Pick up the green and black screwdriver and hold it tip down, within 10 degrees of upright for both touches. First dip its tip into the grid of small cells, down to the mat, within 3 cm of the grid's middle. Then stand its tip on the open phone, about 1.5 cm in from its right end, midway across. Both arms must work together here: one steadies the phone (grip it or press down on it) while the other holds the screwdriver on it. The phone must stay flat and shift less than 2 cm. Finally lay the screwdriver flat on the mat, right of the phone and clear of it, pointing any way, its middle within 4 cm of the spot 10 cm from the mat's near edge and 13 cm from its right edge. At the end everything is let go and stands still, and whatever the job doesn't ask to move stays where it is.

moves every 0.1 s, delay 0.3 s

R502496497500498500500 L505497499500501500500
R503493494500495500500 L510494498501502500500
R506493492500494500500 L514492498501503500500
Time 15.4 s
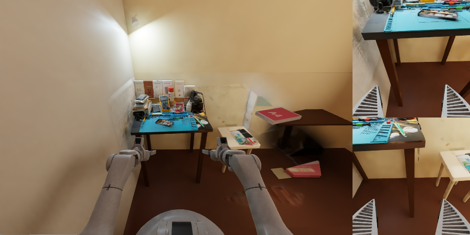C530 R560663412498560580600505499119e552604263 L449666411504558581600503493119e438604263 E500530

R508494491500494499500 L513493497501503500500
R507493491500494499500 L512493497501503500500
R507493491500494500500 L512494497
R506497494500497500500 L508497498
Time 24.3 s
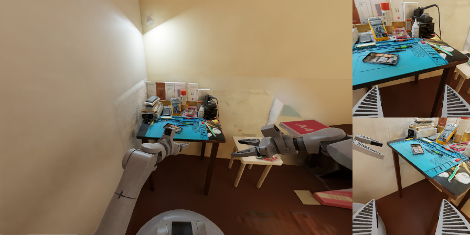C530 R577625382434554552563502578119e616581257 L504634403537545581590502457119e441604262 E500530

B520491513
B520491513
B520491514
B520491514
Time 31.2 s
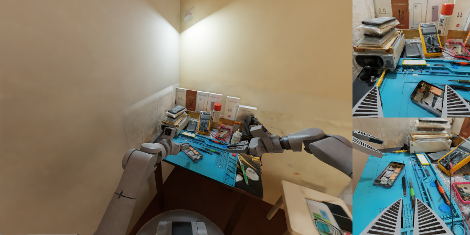C530 R571633390431554548559503581021e615584266 L506635404537545581590503457119e443605262 E500530

R490504511e497498513
R490503512501498500500e498497513
R493502512
R493502512501498500500
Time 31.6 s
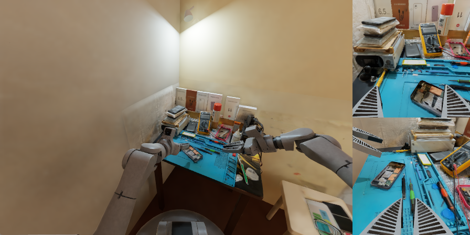C530 R567637393429554546556503582021e613585270 L506635404537545581590503457119e443605262 E500530

R494501507
R494499508
R493503507
R492504507501498500500
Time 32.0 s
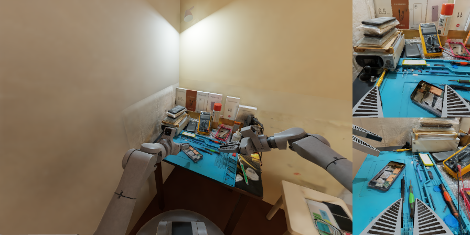C530 R564638396429554545555503584021e611584275 L506635404537545581590503457119e443605262 E500530

R493503508e498497509
R494501508e500496509
R497499508
R497499507500499500500
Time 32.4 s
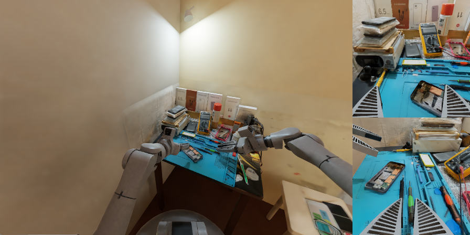C530 R561641398428554543553503585021e609585277 L506635404537545581590503457119e443605262 E500530

R495501505
R495499506
R495501504
R496501504
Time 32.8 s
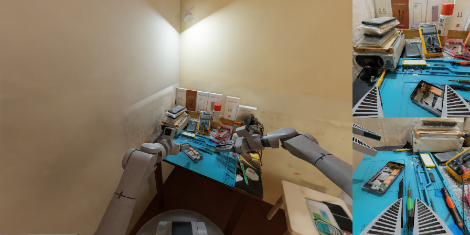C530 R560642400428554543553503585021e608584280 L506635404537545581590503457119e443605262 E500530

R496502504501499500500
R496501505
R495501504e501496506
R495501504e501495506
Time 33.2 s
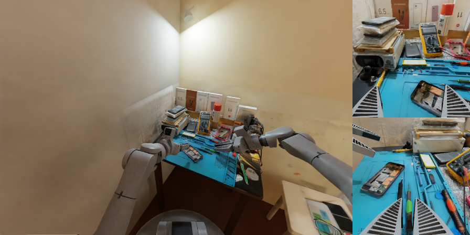C530 R559642401427554543552503585021e607584282 L506635404537545581590503457119e443605262 E500530

R499499506501499500500
R498499505
R496500504
R496500503
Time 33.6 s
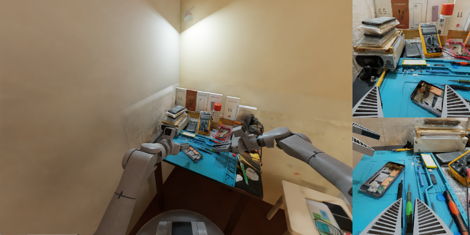C530 R558644402427554542551503586021e607584283 L506635404537545581590503457119e443605262 E500530

R497500502
hold
hold
hold
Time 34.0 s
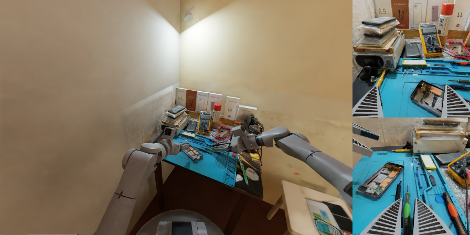C530 R557644403427553542551502586021e606583284 L506635404537545581590503457119e443605262 E500530

R499501500
R498503500
R498504500
R499505500500499499500
R499505500
R498503501
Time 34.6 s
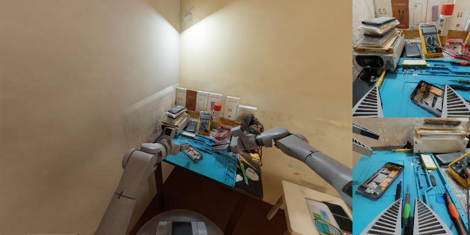C530 R556645403426553542551502586021e605584285 L506635404537545581590503457119e443605262 E500530

R498504500
R499504500
R499505500
R500505500e503498500
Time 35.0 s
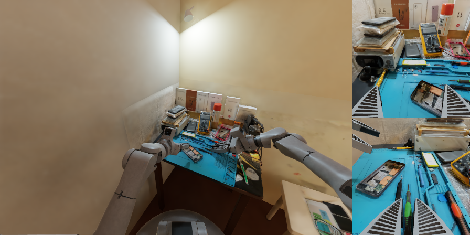C530 R555647403426554541550502587021e605584285 L506635404537545581590503457119e443605262 E500530

R500504500e504497500
R503500503
R502501502
R501501501
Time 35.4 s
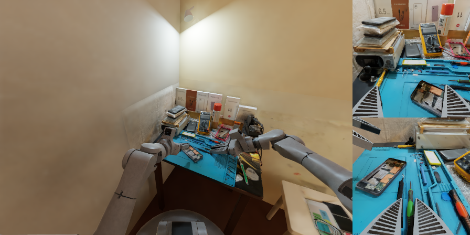C530 R555649403426554541550502587021e604584285 L506635404537545581590503457119e443605262 E500530

R500502501
R500503501
R500500500
hold
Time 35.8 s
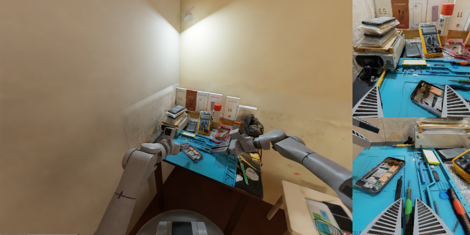C530 R555649403427554541550502587021e605584285 L506635404537545581590503457119e443605262 E500530

hold
R501502499
R501502500
hold
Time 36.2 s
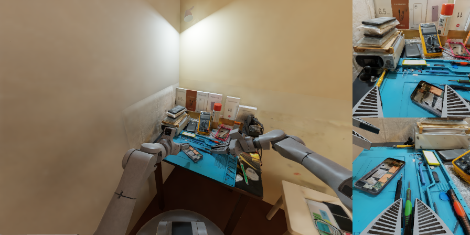C530 R555649403426554541550501587021e605584286 L506635404537545581590503457119e443605262 E500530

hold
hold
R500500500500500500478
R500500500500500500478
R500500500500500500488
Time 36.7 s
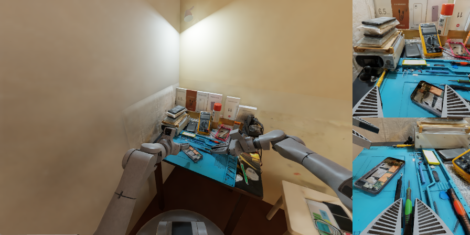C530 R555649403427554541550502587021e605584285 L506635404537545581590503457119e443605262 E500530

R500500500500500500488
R500500500500500500488
R502491499504498497490
R504482498507497494490
R508484497511495491490
R510493495514493488490
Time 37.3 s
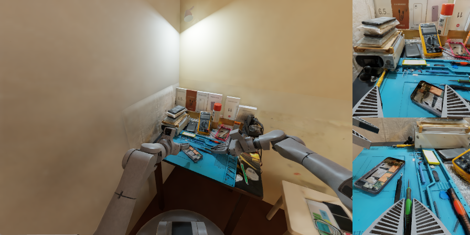C530 R555648403427554541549500587012e606583284 L506635404537545581590503457119e443605262 E500530

R509496494515492487490
R509495494514492487490
R508495494514492486490
R508494494514492486490
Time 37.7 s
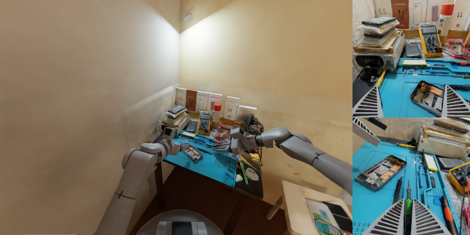C530 R559644403432557546540477589012e612581278 L506635404537545581590503457119e443605262 E500530

R507494493513491486490
R507495494512491486490
R506494495512491486490
R505494494511491485490
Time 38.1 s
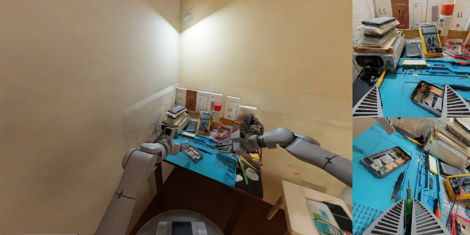C530 R562642401438561550524454586012e618578272 L506635404537545581590503457119e443605262 E500530

R504494493511490485490
R504493493510490485490
R504494492509490485490
R503494493509490484490
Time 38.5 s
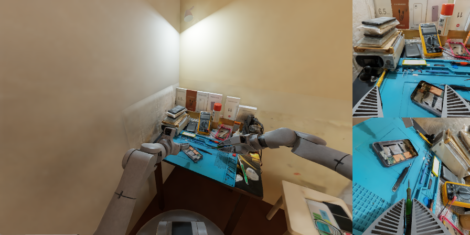C530 R565639400445565553502438578012e622574269 L506635404537545581590503457119e443605262 E500530

R502494493509489484490e505494493
R502494493508489484490e504497493
R500496491507489485490
R500495491507489485490
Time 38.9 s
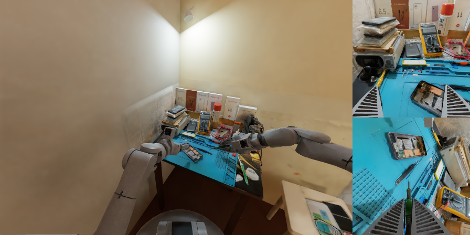C530 R567636399453569555477430568012e626569266 L506635404537545581590503457119e443605262 E500530

R501493493507489484490
R500494493506489484490e501499498
R499494493506488484490e499503499
R496497491505488484490
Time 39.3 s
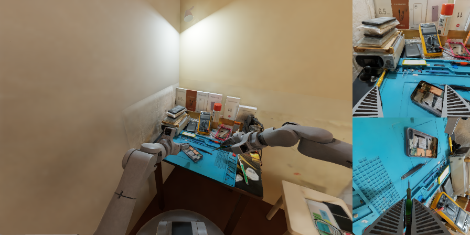C530 R568634396461573556453432555012e627567265 L506635404537545581590503457119e443605262 E500530

R496498490504488484490
R498494493504487484490
R499493495504487484490e496504506
R498493495504487483490e494508507
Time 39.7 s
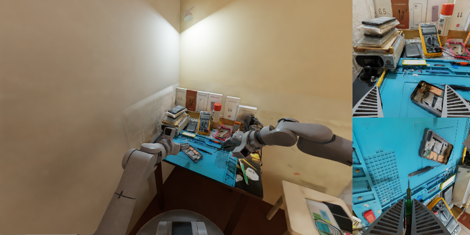C530 R568633394469577556430442541012e628567265 L506635404537545581590503457119e443605262 E500530

R494497493502488486490
R494497494502489488490
R497495497502491490490
R498496496501491490490e494506508
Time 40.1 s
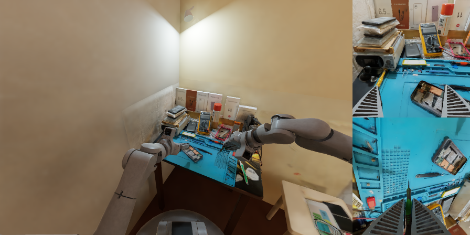C530 R568631391477580555413458525012e627567267 L506635404537545581590503457119e443605262 E500530

R498496497501490488490e493508510
R496497497501491490490
R496496497501491490490
R498497497501490489490
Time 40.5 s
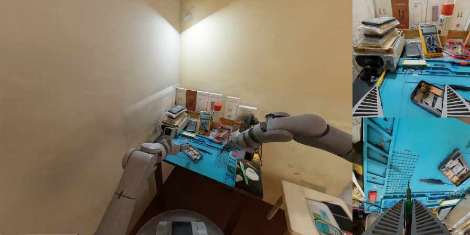C530 R568630389483583554405472513012e626568270 L506635404537545581590503457119e443605262 E500530

R497496498501490490490
R498496498501490490490
R498496497500490489490
R498497497500490490490
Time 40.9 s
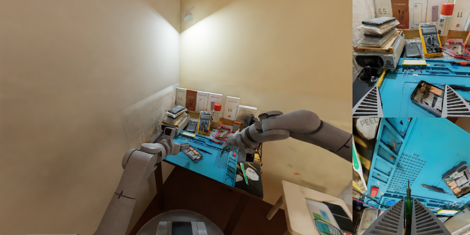C530 R567630388488584553401484502012e624569274 L506635404537545581590503457119e443605262 E500530

R498495500501494494490
R499497501
hold
hold
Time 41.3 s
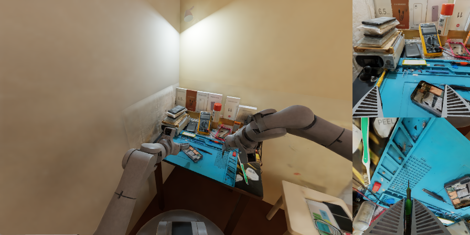C530 R567630386493585551401498490012e623569278 L506635404537545581590503457119e443605262 E500530

hold
hold
hold
hold
R500501499
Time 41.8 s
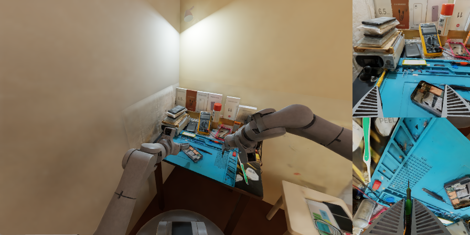C530 R566630387493585552401498489012e622569278 L506635404537545581590503457119e443605262 E500530

R501503498
R501504498
R502504498
R502503499
R502502499
R502501500
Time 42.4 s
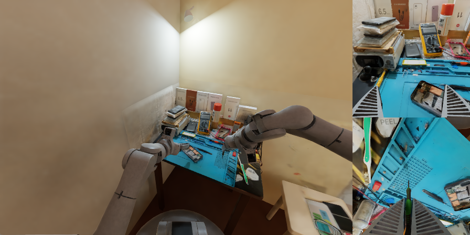C530 R567631386493585551401499489012e623569277 L506635404537545581590503457119e443605262 E500530

R501502501
R501502501
R500502501
R500503501
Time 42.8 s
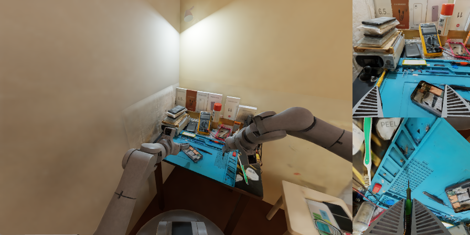C530 R567632385493585551401499489012e623569277 L506635404537545581590503457119e443605262 E500530

R500500500
R500500500
hold
hold
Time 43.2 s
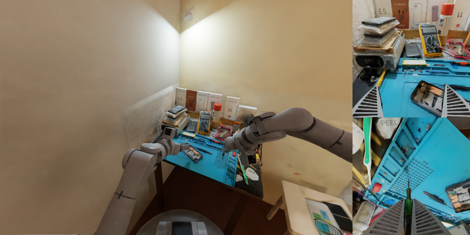C530 R567632386493585552401499489012e623569277 L506635404537545581590503457119e443605262 E500530

hold
R500501500
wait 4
R499498500 L505504501499501500460
R497495500500499500490 L510507502498502501460
R496493500 L514509503498502501460
R496492501 L513509503498502501460
R496492501 L512508504498501501460
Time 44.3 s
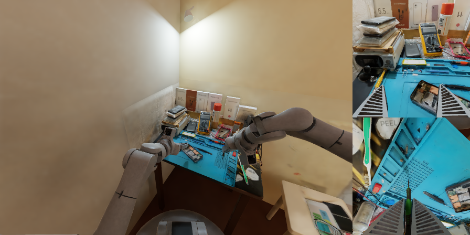C530 R567631386493585552401499489012e623569277 L507637404538546580590503456074e444605264 E500530

R495492500 L511508504498501501460
R496495500 L507506503498501501475
R492497500501498500490 L506507503498501501494
R488498500501497500490 L509508503
